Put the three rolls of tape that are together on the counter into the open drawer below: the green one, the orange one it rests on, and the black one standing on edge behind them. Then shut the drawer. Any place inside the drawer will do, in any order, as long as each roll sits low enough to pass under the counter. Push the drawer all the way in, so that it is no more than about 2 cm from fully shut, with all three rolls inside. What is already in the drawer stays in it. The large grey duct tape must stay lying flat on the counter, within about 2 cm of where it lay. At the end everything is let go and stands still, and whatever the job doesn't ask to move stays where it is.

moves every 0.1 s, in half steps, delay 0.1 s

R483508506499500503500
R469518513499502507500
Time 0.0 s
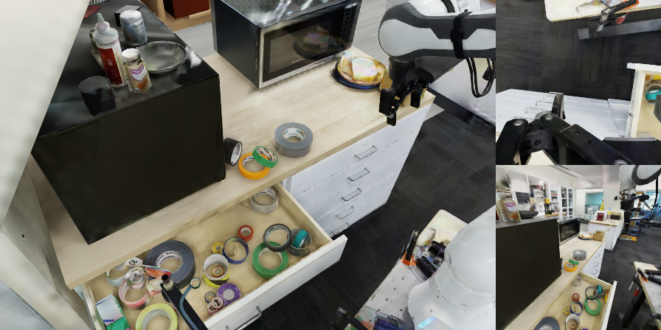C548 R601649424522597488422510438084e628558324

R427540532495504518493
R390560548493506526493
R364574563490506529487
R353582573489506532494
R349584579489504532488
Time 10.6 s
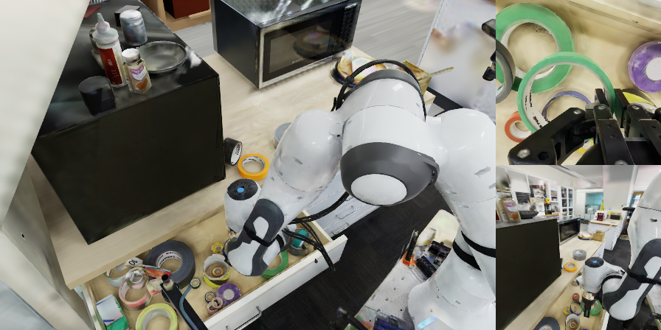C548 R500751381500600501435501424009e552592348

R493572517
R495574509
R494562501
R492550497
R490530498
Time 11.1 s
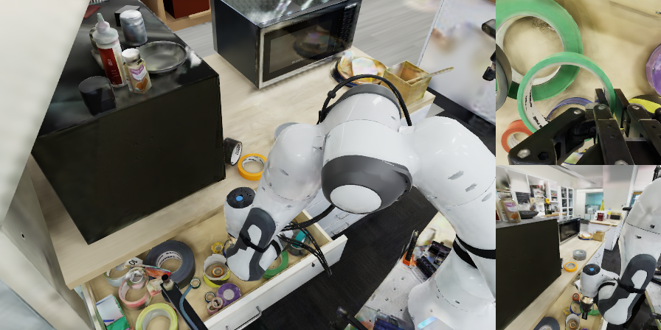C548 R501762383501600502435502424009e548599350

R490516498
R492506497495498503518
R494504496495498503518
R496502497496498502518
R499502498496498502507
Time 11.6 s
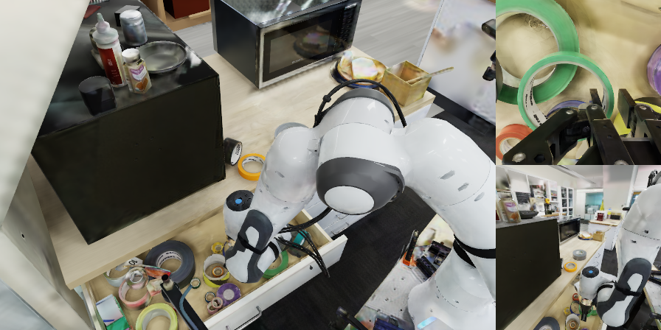C548 R500763383500600501434501424027e547601352

hold
R501502497
hold
hold
hold
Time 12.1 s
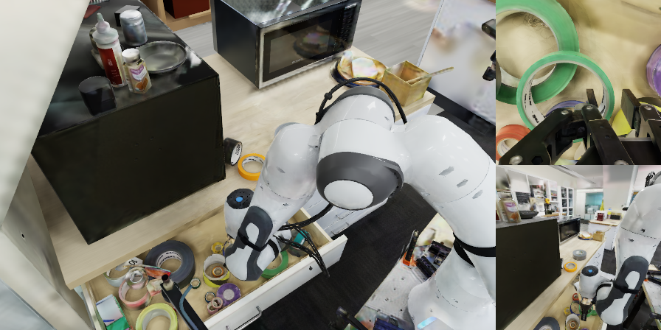C548 R500764383500600500435499424027e548600353

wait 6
R512482492
R521464488
R529422504502496499500
R534380523499494498500
R546356562499486498500
R561348591498480496500
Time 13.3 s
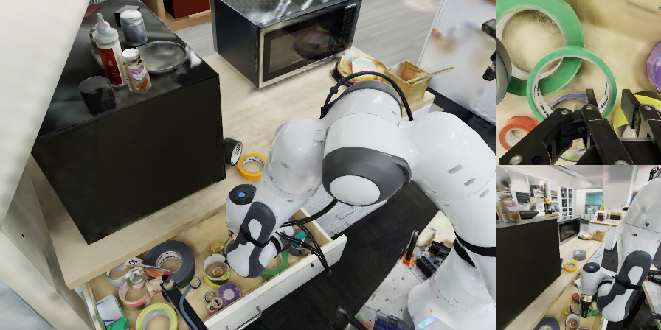C548 R501752389498600501438500421027e553593355

R571356612498476496500
R576370621497474495500
R567382625497474495500
R555388625497472495500
R533392624498472496509
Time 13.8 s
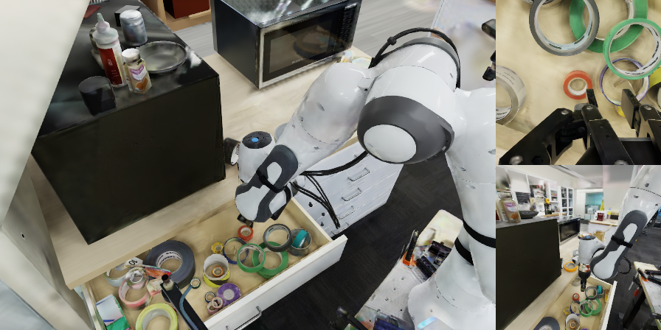C548 R510733412498600501450500413027e565581360

R513392630498472496509
R497394633498472496516
R488398638499472494508
R485408628499476494512
R485420619501478493505
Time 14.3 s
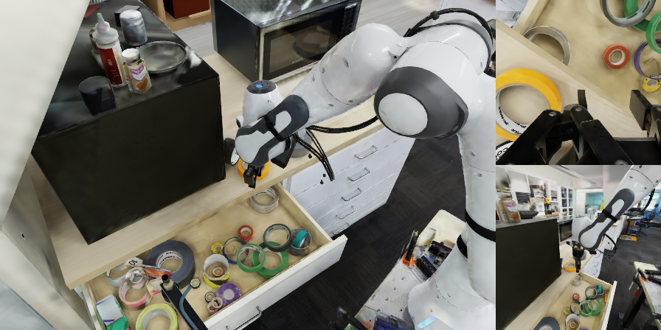C548 R509712438497600500467499406046e573578366

R490446592501484493506
R494468568501488493500
R500490540501492493500
R504500522500496491500
R509502513500498491500
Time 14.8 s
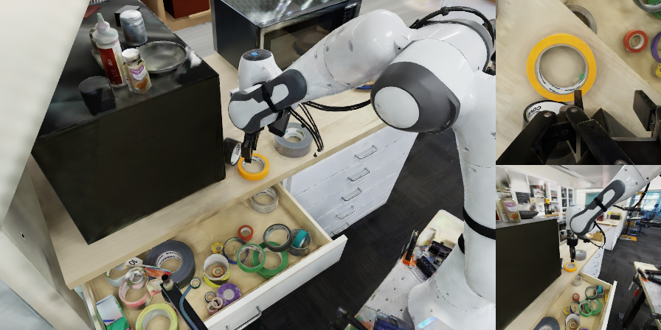C548 R506706448496600500473499404050e574579369

R510500511500498491500
R509496509501498493500
R511494508501498493500
R508494507
R507496505
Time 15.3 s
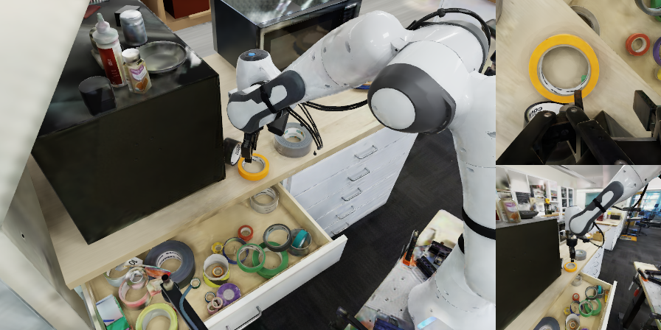C548 R507706448499600500475500403050e573580370

R504500504
hold
hold
hold
hold
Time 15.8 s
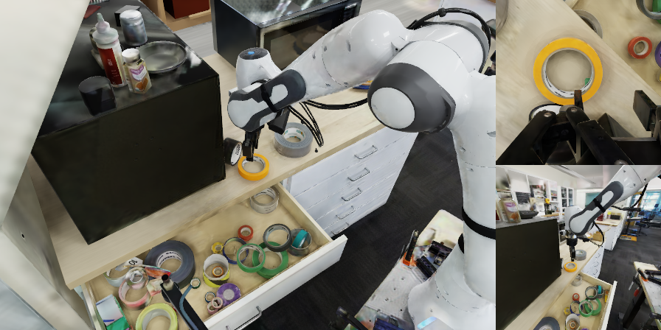C548 R508706449500600500474500404050e573580370

hold
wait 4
R498514501
R496528502
R496566504
R491598509
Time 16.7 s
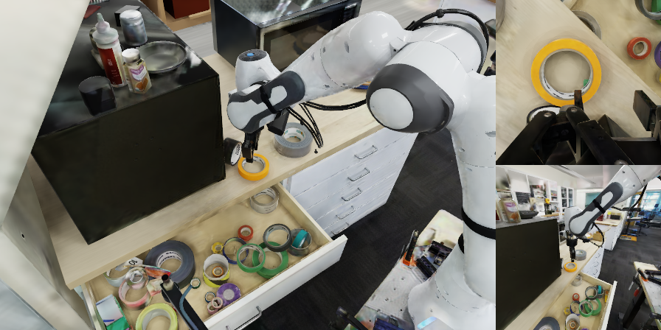C548 R508708448501600499474500404050e572582372

R490620512
R489628514
R488610512
R487586511
R488556508
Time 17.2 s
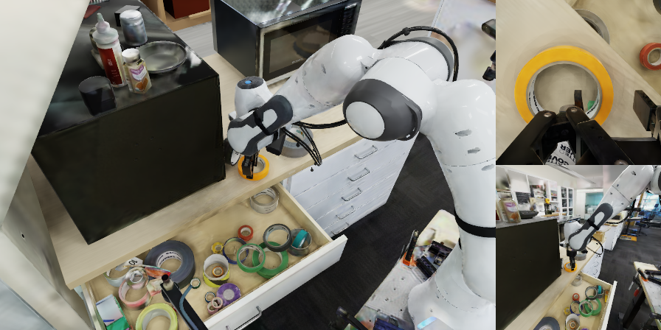C548 R508731449503600500474501403050e566592377

R487536506501502506500
R493512499501502506500
R500496491498502505500
R500490491498504505460
R502490490498504505460
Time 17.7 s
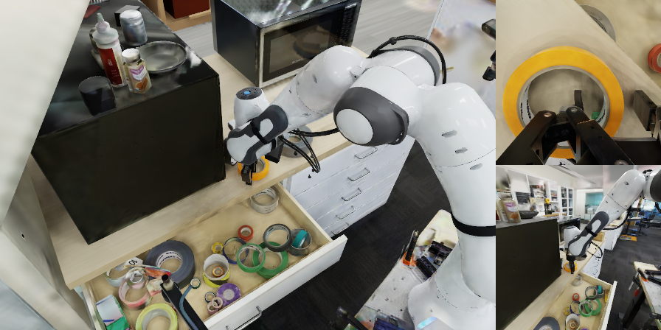C548 R507735450502600501475501403048e564596379

R502490490498504505460
R502490490498502505469
R505492491498502505482
R505492491498502505482
R505492491500502504482
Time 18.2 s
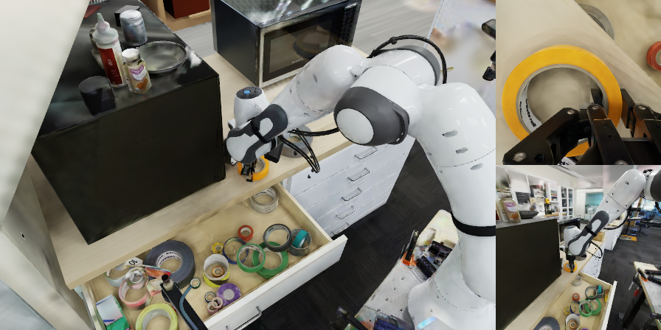C548 R507734450501600500473501404018e564595379

R505494491
R505494491
R504494494
R501494497
R500496500
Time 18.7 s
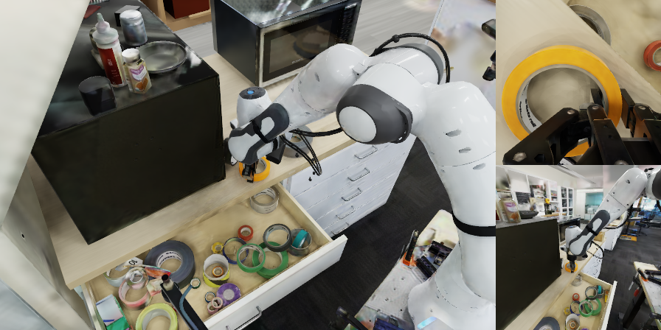C548 R508734448500600500473500404018e565594378

hold
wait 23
R502482495
R506466486
R517448449
R529432410
